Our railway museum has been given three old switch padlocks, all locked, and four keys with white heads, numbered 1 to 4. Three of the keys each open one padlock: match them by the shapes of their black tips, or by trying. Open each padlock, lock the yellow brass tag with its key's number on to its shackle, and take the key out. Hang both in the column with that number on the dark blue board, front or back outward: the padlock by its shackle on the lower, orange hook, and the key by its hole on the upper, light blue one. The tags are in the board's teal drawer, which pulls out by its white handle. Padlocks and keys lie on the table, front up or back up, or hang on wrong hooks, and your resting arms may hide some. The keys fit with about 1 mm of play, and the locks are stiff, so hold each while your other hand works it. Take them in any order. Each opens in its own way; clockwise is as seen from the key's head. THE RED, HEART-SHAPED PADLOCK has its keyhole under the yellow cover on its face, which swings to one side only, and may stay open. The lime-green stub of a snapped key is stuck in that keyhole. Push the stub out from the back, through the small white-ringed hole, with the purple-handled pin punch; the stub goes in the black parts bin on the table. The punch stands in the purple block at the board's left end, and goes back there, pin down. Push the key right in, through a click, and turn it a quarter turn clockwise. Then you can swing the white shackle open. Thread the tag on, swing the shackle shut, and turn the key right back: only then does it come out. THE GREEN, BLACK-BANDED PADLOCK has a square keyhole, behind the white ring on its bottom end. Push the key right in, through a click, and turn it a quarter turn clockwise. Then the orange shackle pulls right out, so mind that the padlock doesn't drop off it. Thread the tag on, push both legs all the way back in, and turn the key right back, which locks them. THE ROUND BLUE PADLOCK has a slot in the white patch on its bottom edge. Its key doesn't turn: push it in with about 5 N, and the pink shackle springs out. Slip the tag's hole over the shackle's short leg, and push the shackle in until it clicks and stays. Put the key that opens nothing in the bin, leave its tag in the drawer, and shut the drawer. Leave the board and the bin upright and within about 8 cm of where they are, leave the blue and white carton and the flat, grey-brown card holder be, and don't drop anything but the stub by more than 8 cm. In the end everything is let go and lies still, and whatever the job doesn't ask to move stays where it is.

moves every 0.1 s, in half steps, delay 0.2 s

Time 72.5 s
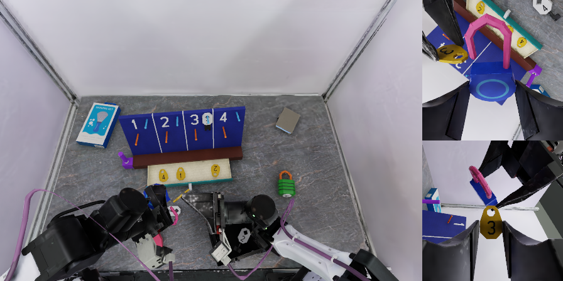C562 R482653288401490494511402481033 L465654291541581541427557462062

R500504500
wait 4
R495506495498502500490
R490508494497504503490
R485508489
R483510488496504501490
R485508489496504501490
R488508491496504501490
R488508491496506501490
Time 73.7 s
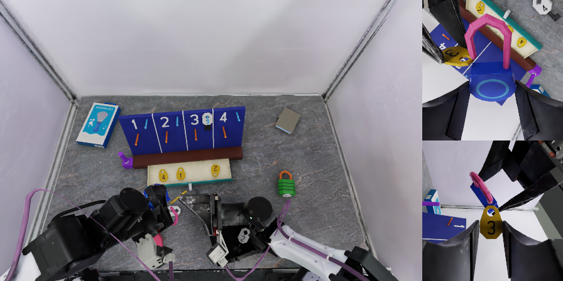C562 R480653287401489493512403481033 L465654291541581541427557462062

R488506491496504499490
R490506494
R496506499
R498506500
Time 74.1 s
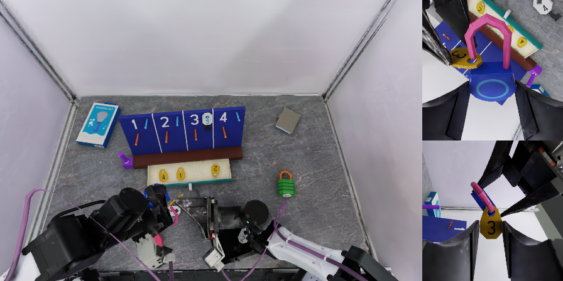C562 R478653285401489493512402482033 L465654291542581542427557462062

R498506500
R498506499
R498506499
R498506499
